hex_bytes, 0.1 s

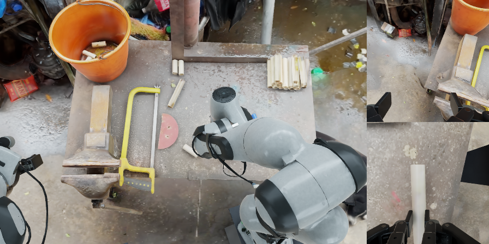R 154 1306 338, 11 97 -23, 18 -24 -95, 22. L -449 975 216, -12 88 45, 95 -3 31, 90. Camera 1372, 0 95 32, 100 0 0

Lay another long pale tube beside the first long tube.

801803807800800800FFC800800800800800800000
